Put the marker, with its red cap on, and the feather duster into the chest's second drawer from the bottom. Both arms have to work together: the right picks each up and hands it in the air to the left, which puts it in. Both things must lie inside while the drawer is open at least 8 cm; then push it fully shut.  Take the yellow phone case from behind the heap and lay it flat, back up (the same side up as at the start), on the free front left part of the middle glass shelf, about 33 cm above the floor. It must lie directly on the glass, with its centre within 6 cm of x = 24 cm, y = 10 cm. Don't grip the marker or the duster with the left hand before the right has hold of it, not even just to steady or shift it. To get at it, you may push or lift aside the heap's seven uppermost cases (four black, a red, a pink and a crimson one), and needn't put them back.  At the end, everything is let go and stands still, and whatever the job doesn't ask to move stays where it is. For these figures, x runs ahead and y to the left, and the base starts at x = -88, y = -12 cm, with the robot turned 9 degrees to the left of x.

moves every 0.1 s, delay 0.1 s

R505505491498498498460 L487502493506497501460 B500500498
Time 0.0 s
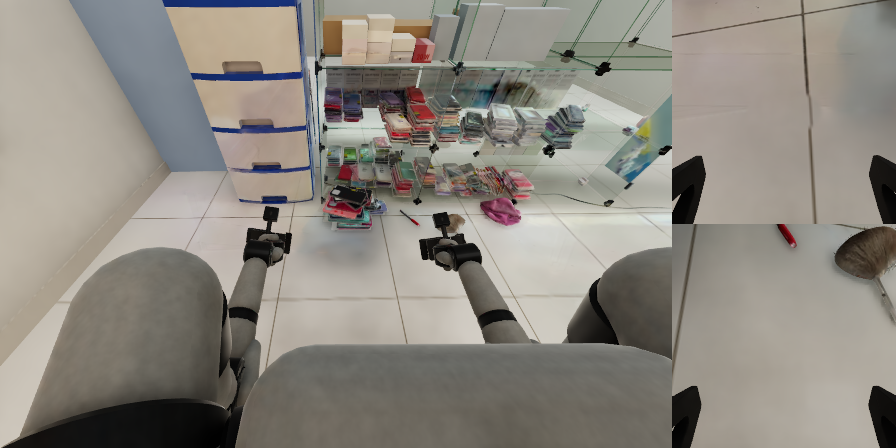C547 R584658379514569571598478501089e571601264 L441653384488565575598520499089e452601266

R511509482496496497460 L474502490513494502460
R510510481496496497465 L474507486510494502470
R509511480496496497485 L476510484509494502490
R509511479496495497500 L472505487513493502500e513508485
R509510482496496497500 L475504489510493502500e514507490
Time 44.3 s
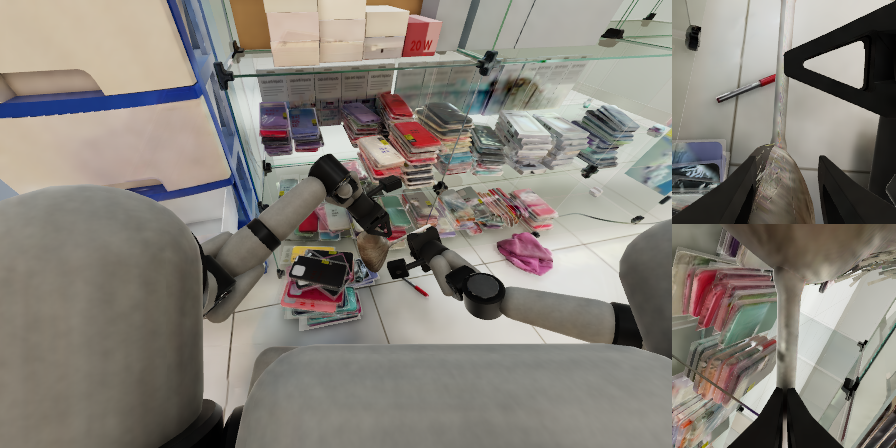C546 R549624359480544587456416533002e613563264 L533618355566575492526468409033e448580295

R499498501 Le499496503
R499499501 Le499496502
L498501502
L496503504
L498502502
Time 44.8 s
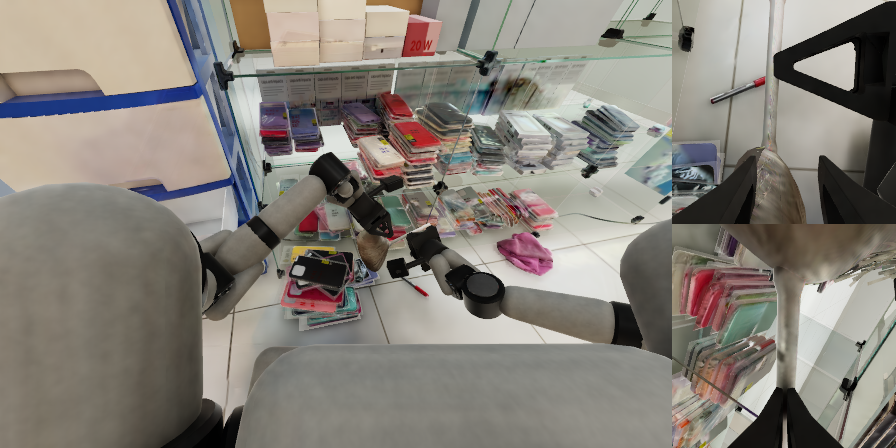C546 R549624359480544588456416532002e613563265 L533617354566575490525466409033e448579295

L499501502
hold
hold
hold
hold
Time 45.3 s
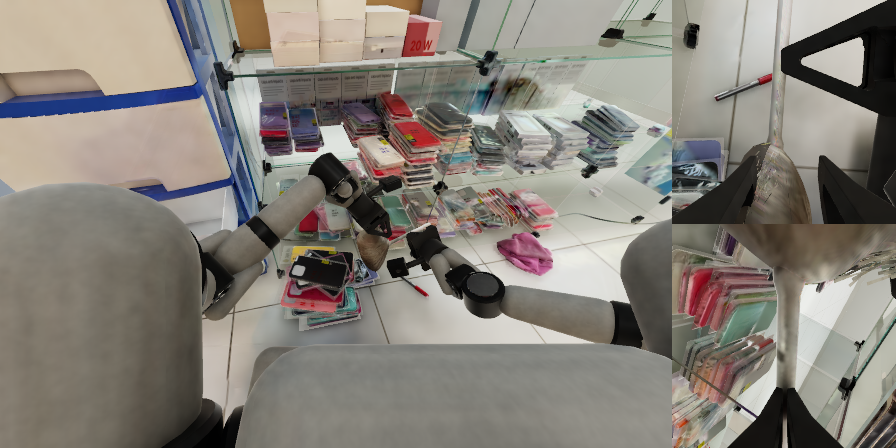C546 R549623359480544588456416532002e613563265 L533618355565575491526467409033e448579295

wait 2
L509512501
L517524502
L524529499500501501500
L525530498
L516517499
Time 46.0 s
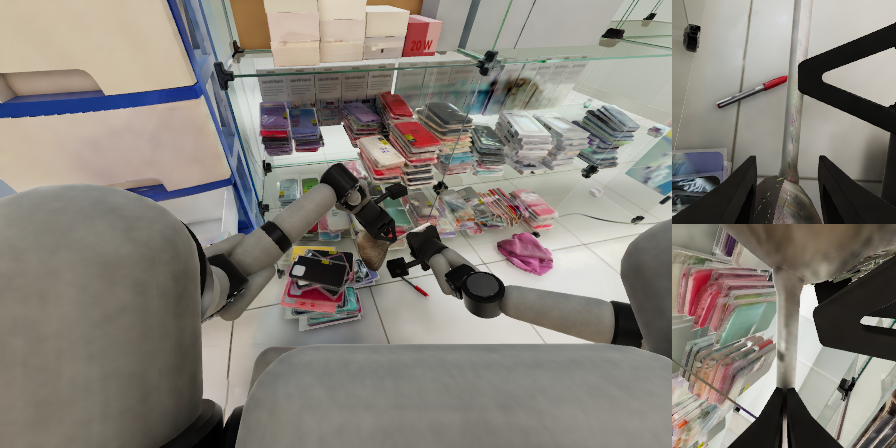C546 R549623359480544588456416532002e613563265 L538626357565576492526468409033e453581296

L506507498
L500503499500500500466
L500503499500500500466
L500503499500500500481
L499503500500500501495
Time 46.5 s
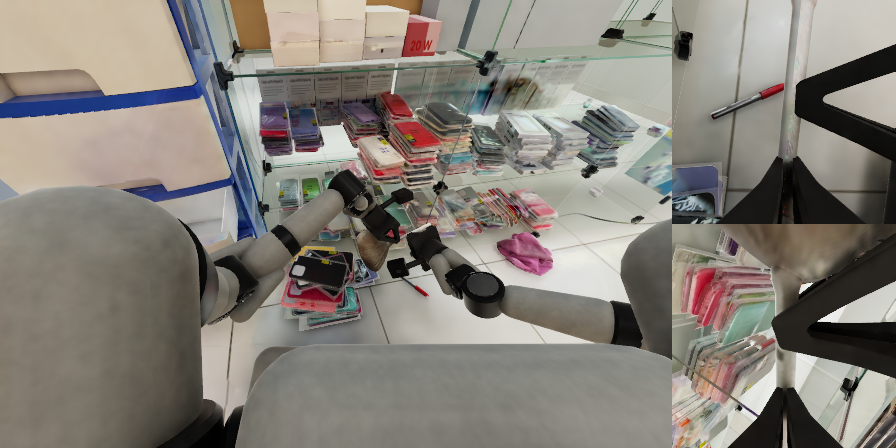C546 R549624359480545587456417533002e613563265 L542628356565575491525468409005e456582296

L498503500500500501495
L498503500500500501495
R499499500501500500529 L498503500
R500499500501500500529 L499503500
R500501500500500500520 L499502499
R502504500
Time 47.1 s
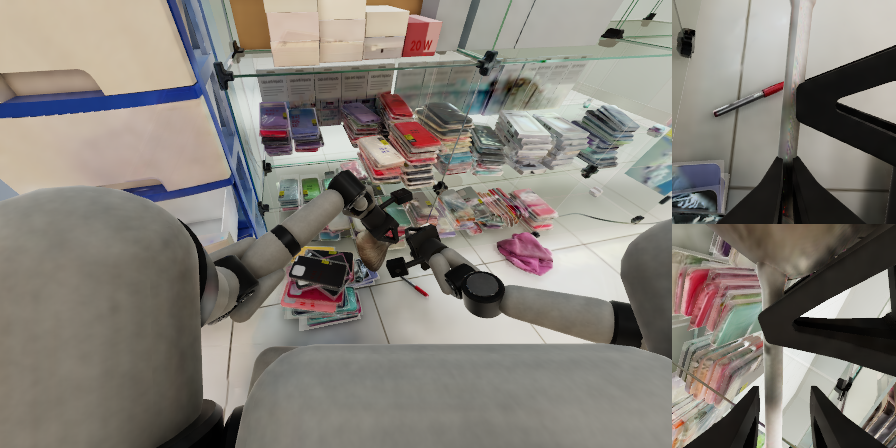C546 R549623360480543588456416531027e613563265 L541628357565576492526468409005e456582296

R502504500
R501502500
R502502500
R505498491498501500500 L491489496500500501496
R509494483498502501500 L481478493500501503496
R511492479497502502500 L476474492500502504496
R508497487 L485482497
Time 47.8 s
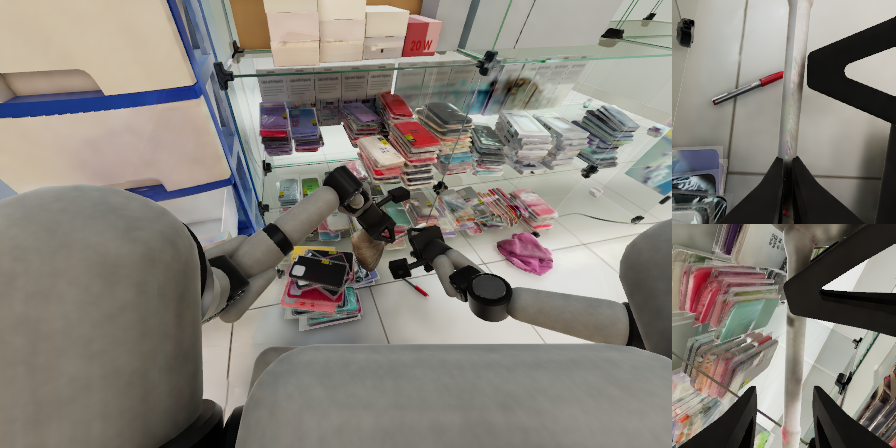C546 R550620356480544588457416533029e614560263 L536624354562578492526469409004e452580296

R509506497496503503500 L484483496500502504496
R511512504493506507500e499497505 L478479492499503507496
R514512508493507507500e499497506 L472474493500504509496
R507504508497504504500 L483481498500503505496
R505505507496504505500 L482483495499503505496
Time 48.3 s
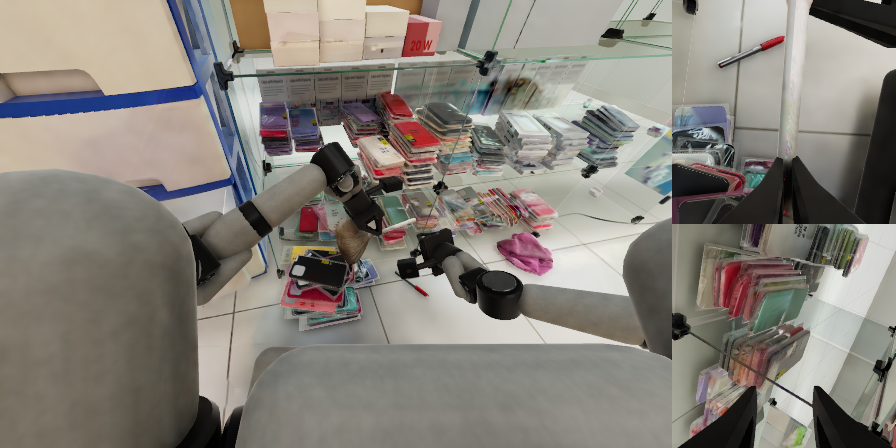C546 R556624355484551584467417544029e616557263 L526614352553584490525473407004e444570298

R510508509494506507500 L477480491499504507496
R514511510494507507500 L471475492500504509496
R507509504496504505500 L483481498501502505496
R506510503495504505500 L483483495500503505496e489469501
R509511506493505507500 L478481491498504507496e487461499
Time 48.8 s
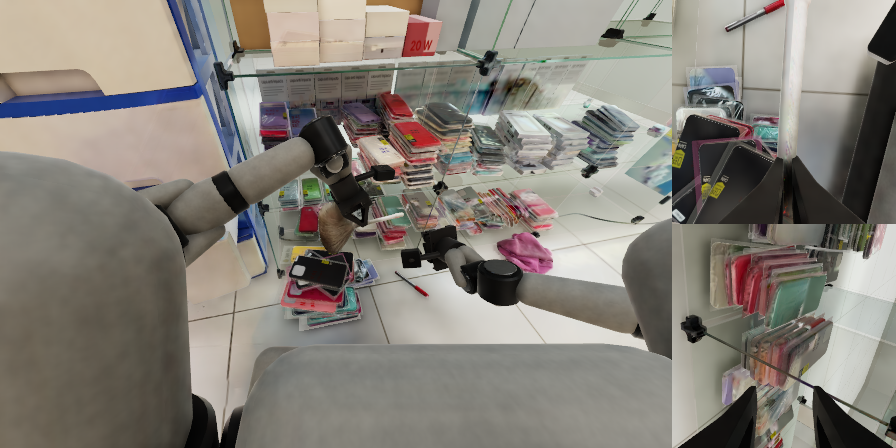C546 R560627359486557581480418554029e615558264 L516606349543589486523475406004e437556299

R513512509493507508500 L470473498501503509496
R508510504495504505500 L480478503502502505496
R505511502494504505507e498501504 L482483495500503505496
R507513504492506507507 L477482491499504507496
R511511508493507507500 L471476494501504508496
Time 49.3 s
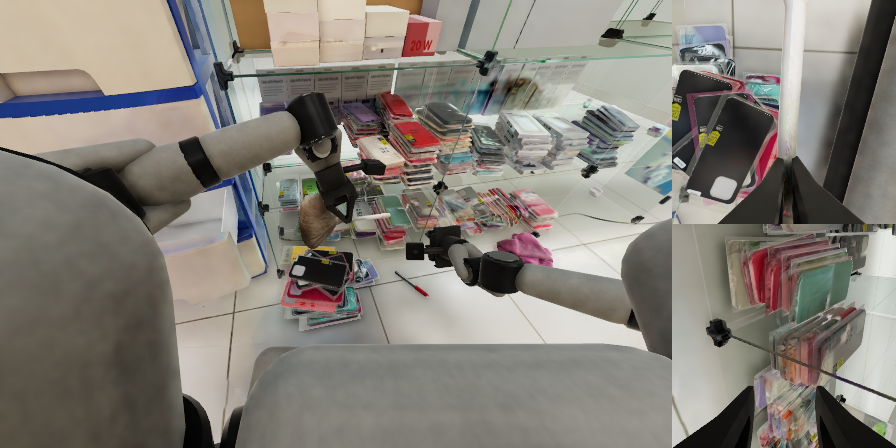C546 R565633361487564576495423564034e615559265 L505598345531593482521475405004e432541297

R505505506496504504500 L482481501502502504496
R505508503495504504500 L481485497501502504496e494474490
R505512502493506507500 L476485493500503505496e492470485
R509513504492508507500 L469478496501502507496
R506515501491508507500 L467477499502502506496
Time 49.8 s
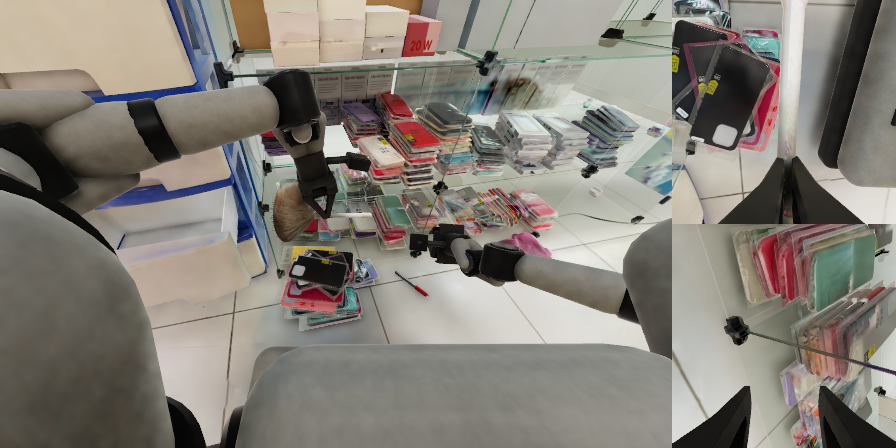C546 R569636364488570571510430571036e614560266 L492589343520596482519478404004e428527291

R504516499491508508500 L468483495501502505496
R505516499491508507500 L467485494501502505496
R505517497491508506500 L467485495501502505496
R503516497491508507500 L467485495502501504496
R502516496491507507500 L467487495502501503496
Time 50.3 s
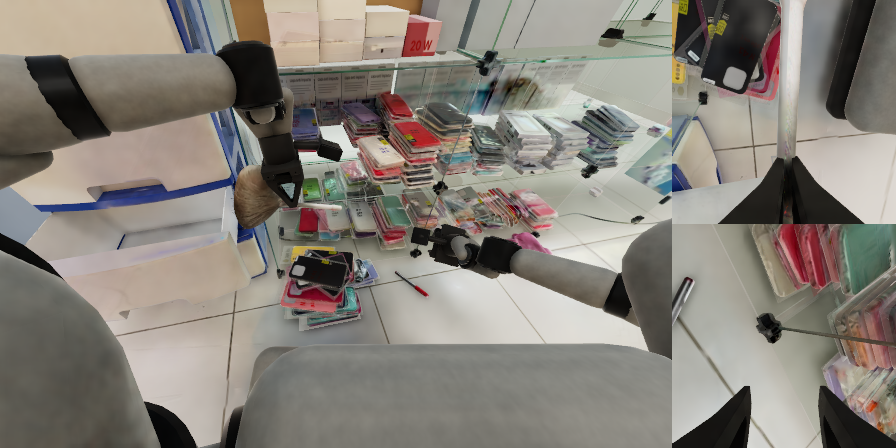C546 R571643364487578561528443578036e613564268 L476581341511598484517483403004e423516281

R502516495491508506500 L466490495501501503496e494482474
R501517493490508506500 L464492496e496483474
R499516493491508506500 L465490498502499502496
R499516492491508506500 L463490499503499502496
R497517491490508506500 L464494498503500501496
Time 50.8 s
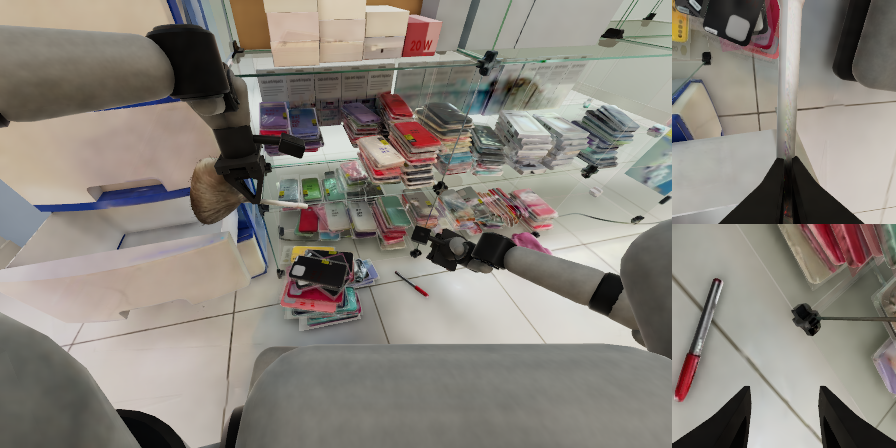C546 R572649362486584552542457580036e611567269 L460577339507599486517485403004e420509270

R498517490490508506500 L463497496
R497516491491508506500 L461499497502498500496
R498516491491508506500 L461500497502498500496
R497516490490508506500 L461501498502498499496
R498511493494505504500 L476501499
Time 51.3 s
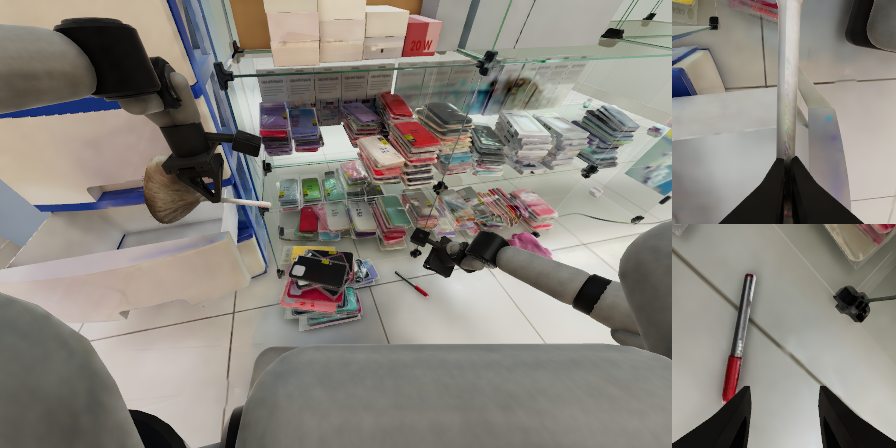C546 R570657358483590539558477578036e608572270 L440575338506599490517489402004e416507258

R497511494494505504500 L476500500502498499496
R497514492492506505500 L471499501503499499496
R497516491491508506500 L461500501504498499497
R498511493494505504500 L474500501503498499497
R497515496495503503500 L477500501502499499497
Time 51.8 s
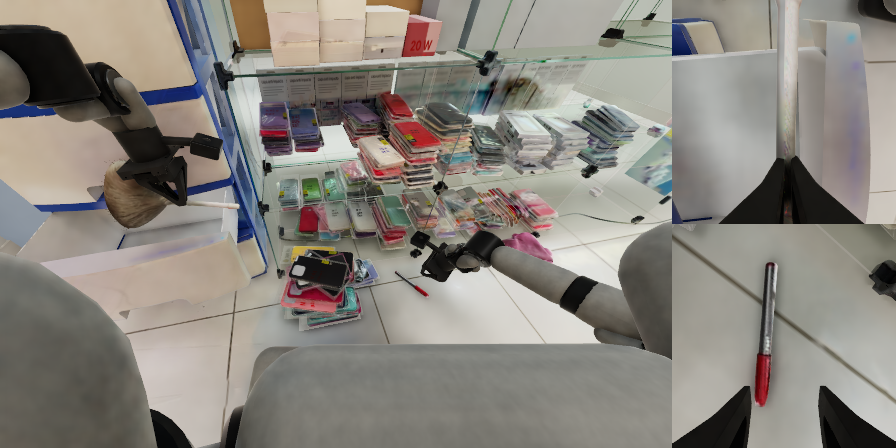C546 R570662355480593531567490574036e606576271 L426576337507599493518491402003e415506252

R496522497495504503500 L473499501503500499497
R495526498495504504500 L463500500504498499497
R496516499497502503500 L475499500503497499497
R497506499 L477499501502498499497
L472499502503500498497
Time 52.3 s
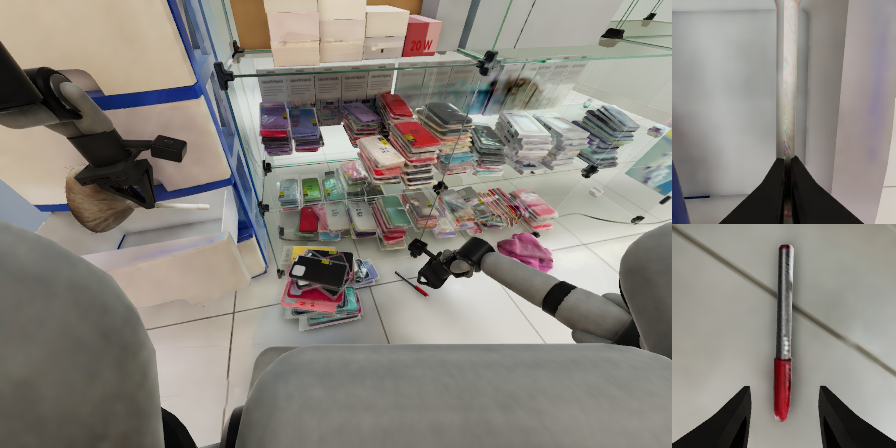C546 R568672353477594524572499570036e601581272 L411576336508600496520494402003e415506249

L462500501503498498497
L475501500502498499497
L479504501503499499497
L474506503504500499497
L470507501503498499497
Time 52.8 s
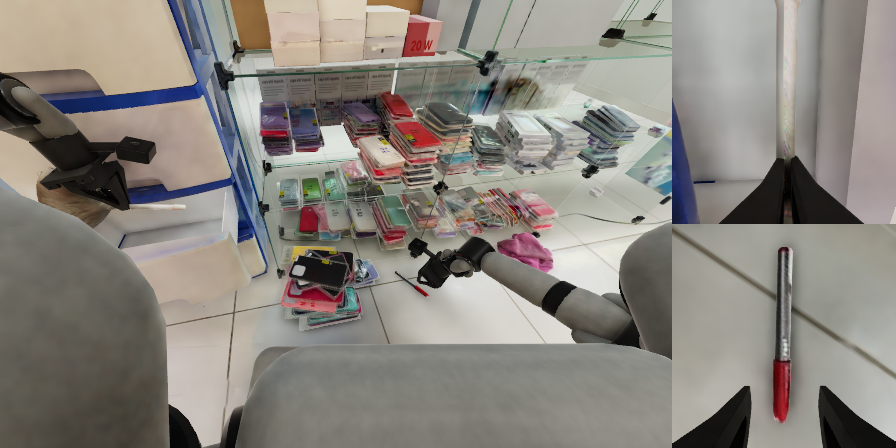C546 R568672353477594525572499570036e601581272 L400577336510599499520497402003e414507249

L476516501
L481524504502500499497
L487522503
L496525504
L499530506
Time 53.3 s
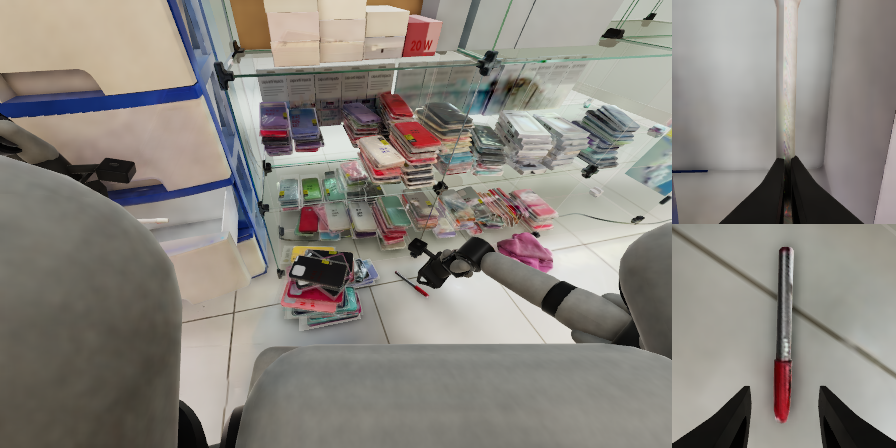C546 R568672353477594525572499570036e601581272 L387587335511599501523498403003e413511253

L499535505
L499539502
L501540502
L501539503
L502526502
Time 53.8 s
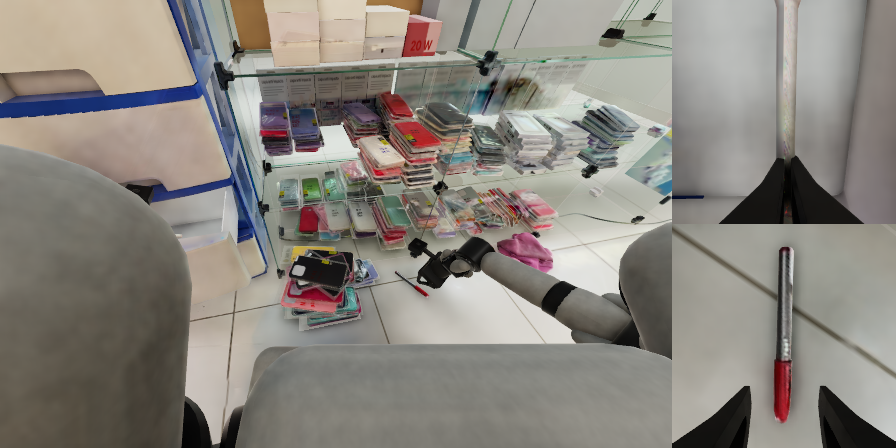C546 R568672353477594525572499570036e601581272 L386601337511599502523500403003e411516258

L501524502
L500525503
L500525503
L503522503
L502515504
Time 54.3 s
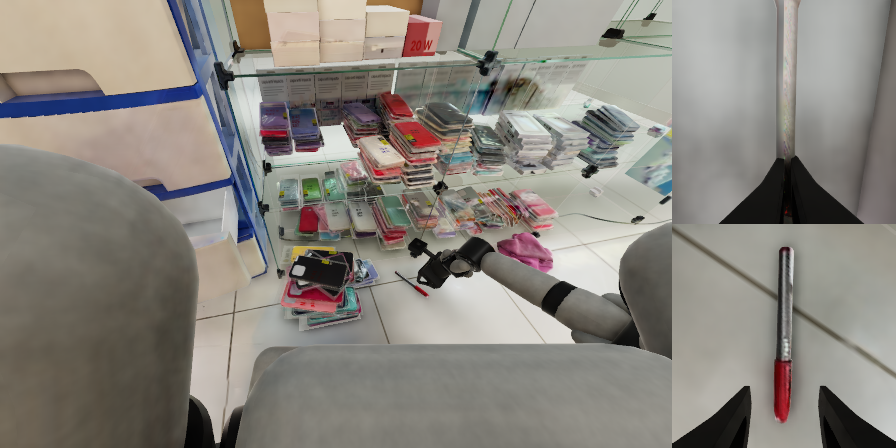C546 R568672353477594525572499570036e601581272 L386616336511599501523499403003e411522263

L501512504
L500510504
L500508504
L500507505
L500506505
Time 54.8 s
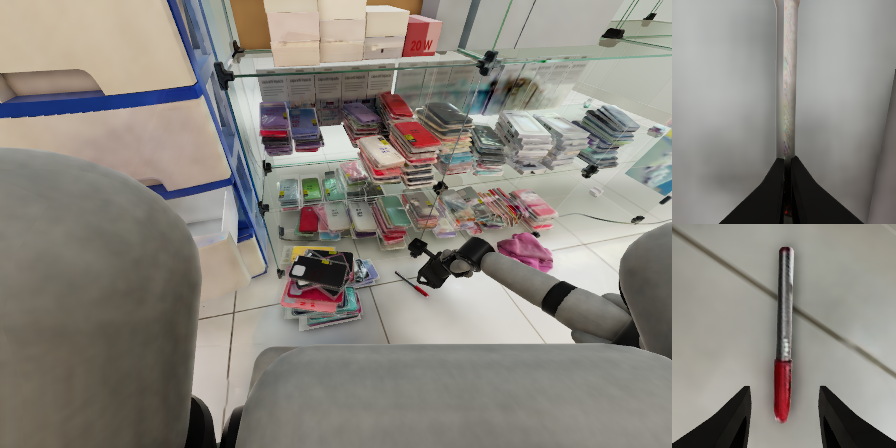C546 R568672353477594525572499570036e601581272 L386622336511599501523498403003e411526265

L501507504
L501507504
L501505503
L502505502
L502504502
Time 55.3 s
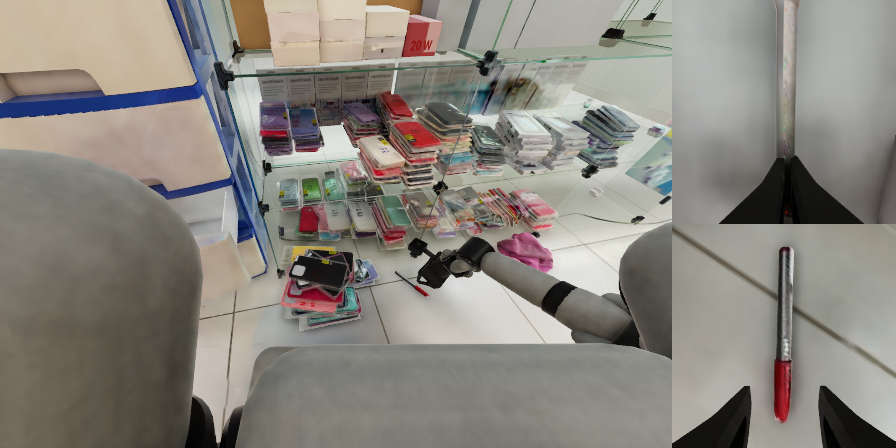C546 R568672353477594525572499570036e601581272 L385623337511599502523499403003e411527265

L502503502
L502503502
L502503501
L502503501
L502502501
L501501501
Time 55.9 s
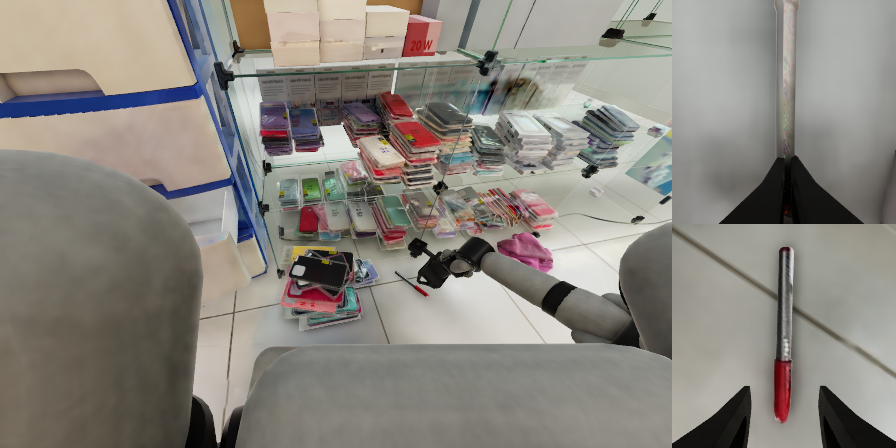C546 R568672353477594525572499570036e601581272 L386624337511599502523499403003e411527266

hold
hold
R497513503 L499500505504500500517
R494525506500502500500 L498500510507500501517
R492532505499503500500 L496499512507499502513
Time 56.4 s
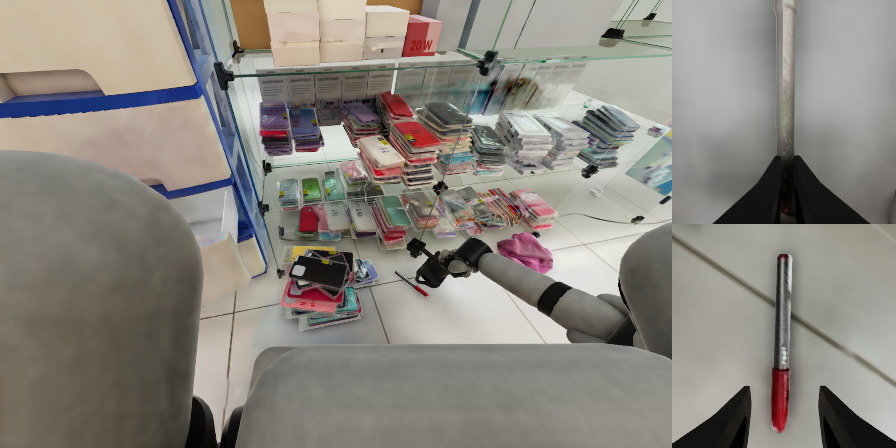C546 R568673354477594526571498570036e600582273 L386624338511599504522501402007e411527266

R491530506 L495497512507499502500
R493523506 L496497508505500502500
R495517504 L498498503
R497509504 L498485498499500500514
R499505502 L499472496498499500514
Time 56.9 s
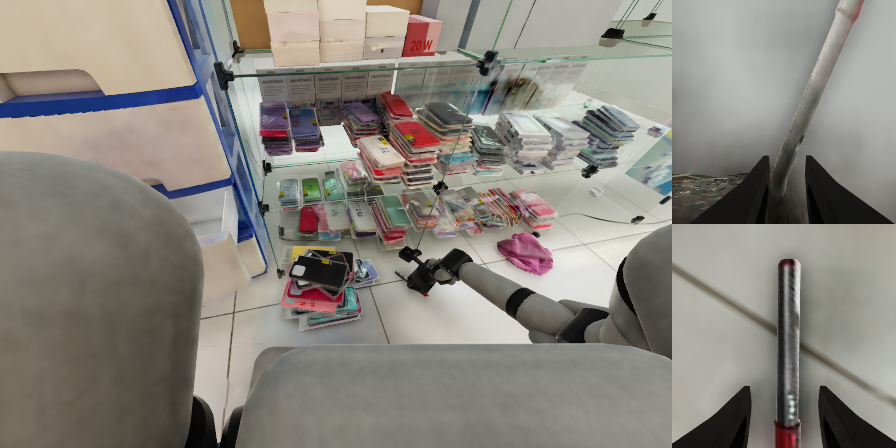C546 R564686356477594525573499568036e591589277 L385625342509599512522510403022e411527266

R501503502500501500465 L498463494498499500508
R502502502500501500465 L496461494498499500500
R502501501500500500480 L497465491497499500500
R500500500 L500500500500500500500
R500500500 L500500500500500500500
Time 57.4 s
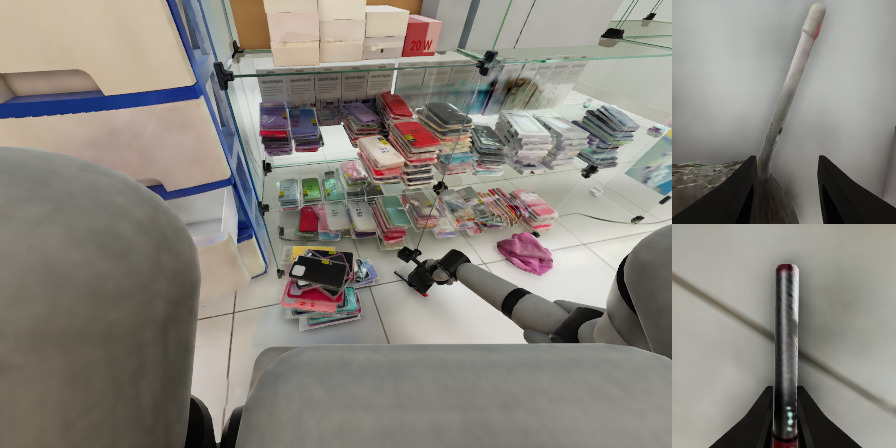C546 R563687357477594525573500568012e589589277 L388617339512599507521505402033e411523262

L506517491
R501501500500500500514 L505518496
L500507497
R501500500500500500496 L497500500
R501500500500500500488 L496498500
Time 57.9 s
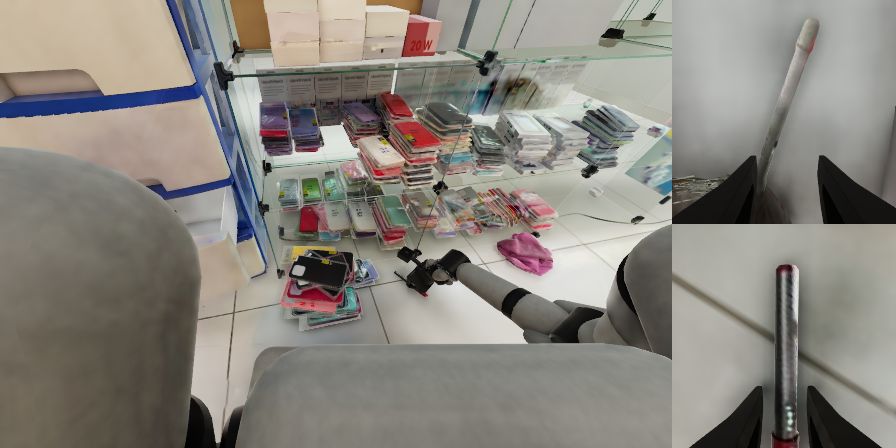C546 R563687357476594526573500568020e589589277 L390618339513599507520505402033e411523262

R501501499500500500494 L496498500
L496498500
L496498500
L497499500
L497499500
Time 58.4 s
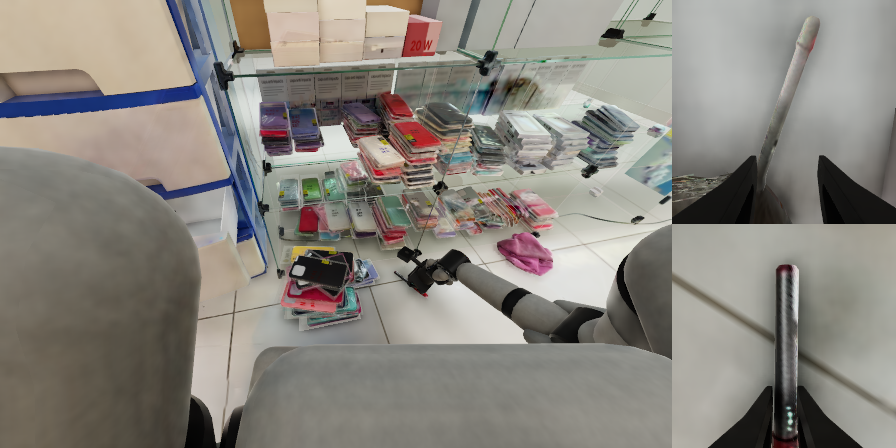C546 R563687357476594526573500568013e589589277 L389618339513599507520505402033e411523262

L498499500
hold
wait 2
R501485500 L500501494498499500500
R500470500 L501502489496498500500
R502464501 L503502486494498499500
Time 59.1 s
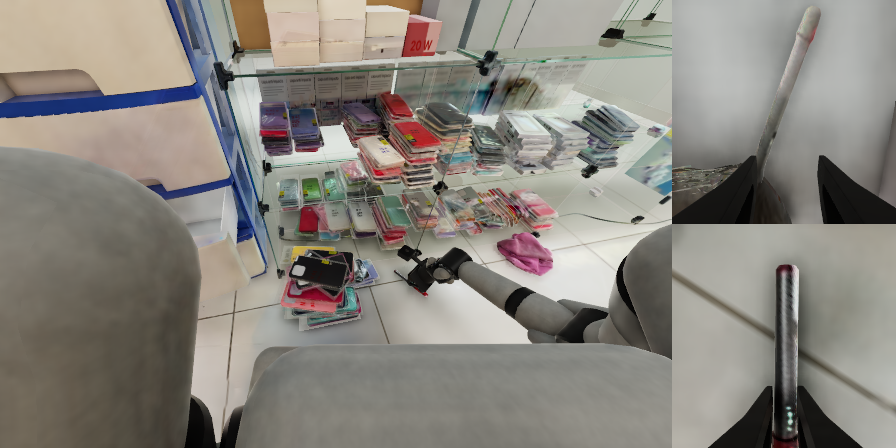C546 R562683357475593526573501568013e591588276 L388618338511599507522504403033e411523262

R504477501 L505501491495499499500
R502477501500500500500 L504494496
R499471499500500502500 L503489497
R498467502502499503500 L502487498
R495464506504499508500 L500469497
